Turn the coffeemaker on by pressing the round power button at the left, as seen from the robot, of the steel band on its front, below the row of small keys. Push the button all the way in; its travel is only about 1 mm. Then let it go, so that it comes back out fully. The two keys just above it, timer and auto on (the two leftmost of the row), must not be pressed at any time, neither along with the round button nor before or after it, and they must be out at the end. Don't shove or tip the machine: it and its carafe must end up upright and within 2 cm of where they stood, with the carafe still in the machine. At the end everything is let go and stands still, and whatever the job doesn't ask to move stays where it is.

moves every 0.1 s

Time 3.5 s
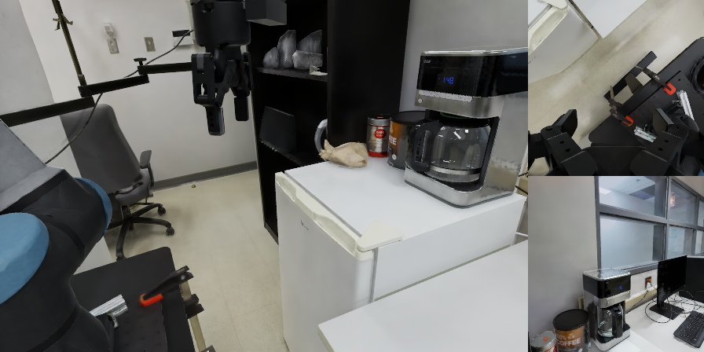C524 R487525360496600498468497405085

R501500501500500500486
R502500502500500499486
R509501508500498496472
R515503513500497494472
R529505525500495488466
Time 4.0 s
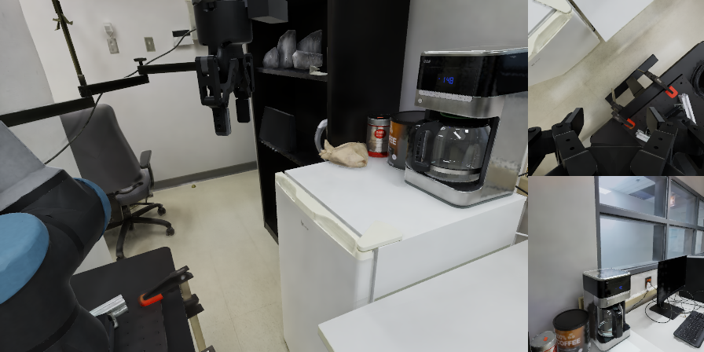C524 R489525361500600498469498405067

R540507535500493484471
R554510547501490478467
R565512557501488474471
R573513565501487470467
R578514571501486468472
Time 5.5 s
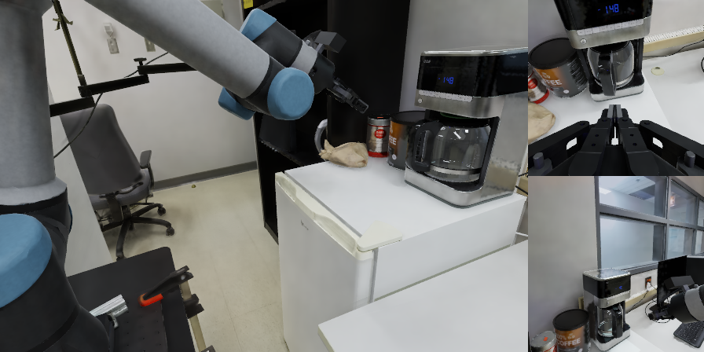C524 R559533420581556519517508402002

R574513568501486468499
R567512563500487471499
R554511551500489476499
R543510542500492481499
R529508529500494487499
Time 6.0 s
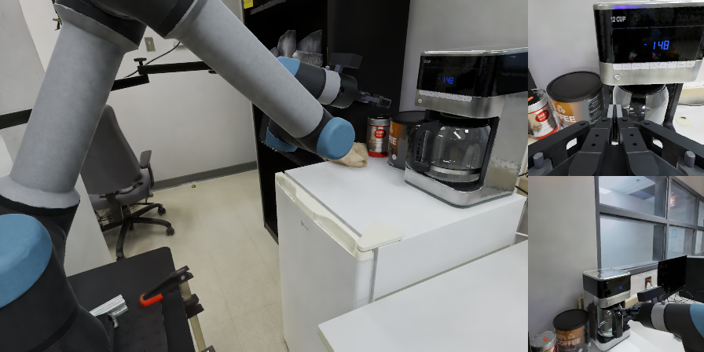C524 R578535438590531530531502405002

R519507519500496492499
R511505512500498496499
R505505507
R502504504
R501504502
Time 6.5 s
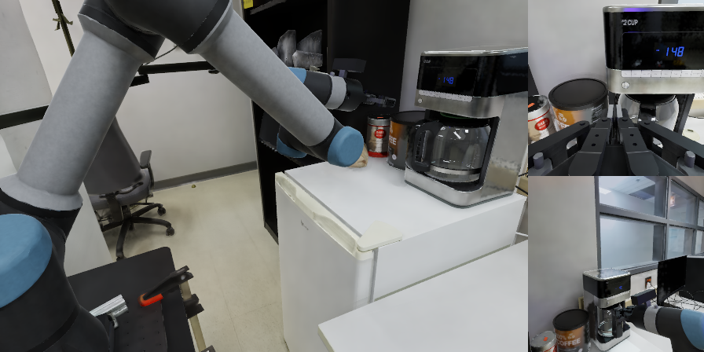C524 R582536441591526532533500406002

R500504502
R500503501
R500503501
R500502501
hold
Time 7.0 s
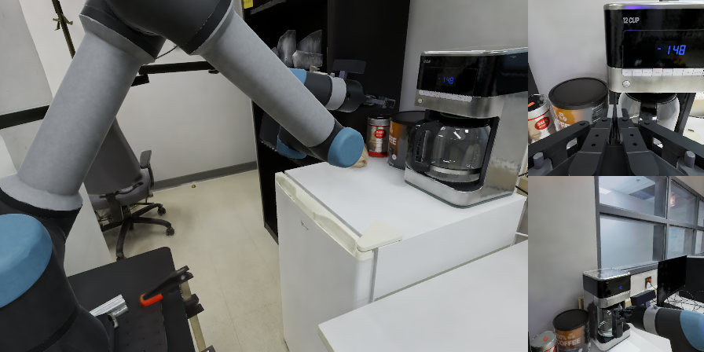C524 R582537442591526532533500406002

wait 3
R501500499
R502500499
R507501499
R513502498
R523503498
R530504498
R536504499500501500499
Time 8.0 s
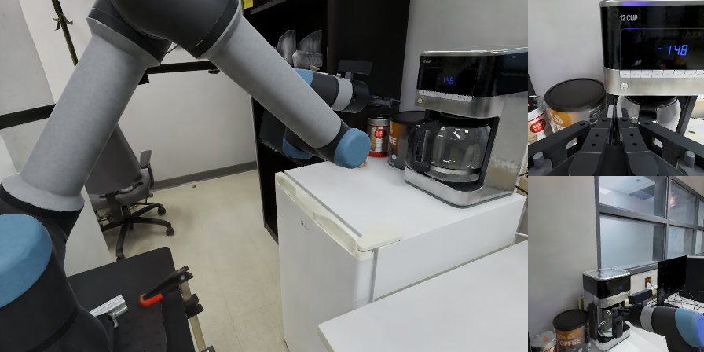C524 R587537442591526532533500406002

R539504500
R536504502
R532503502
R523502502
R516501501
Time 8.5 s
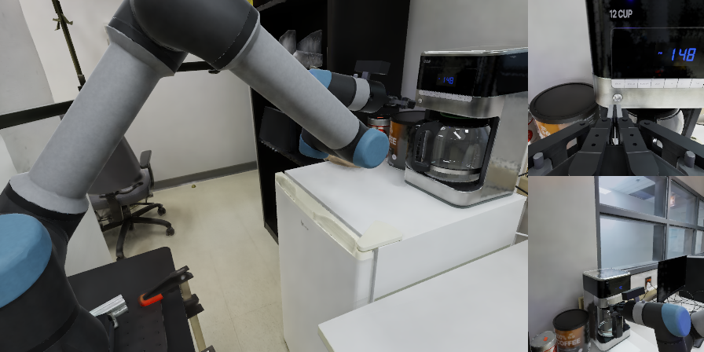C524 R596538442591526531532500405002

R510501500
R506501500
R503501499
R502501499
hold
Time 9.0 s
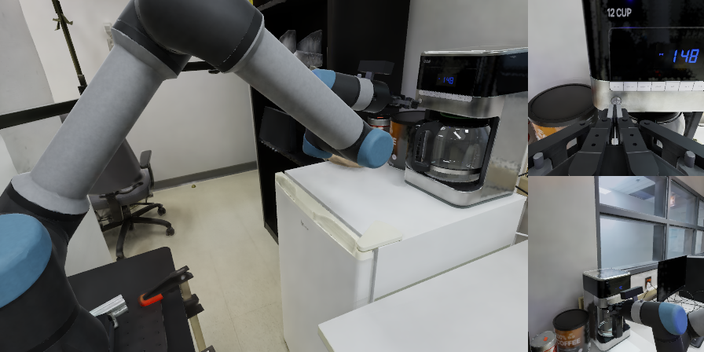C524 R598539442591526531532500405002

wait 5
R500499501
R501499501
R502499501
R502500501
R503500501
R503500501
R503500501
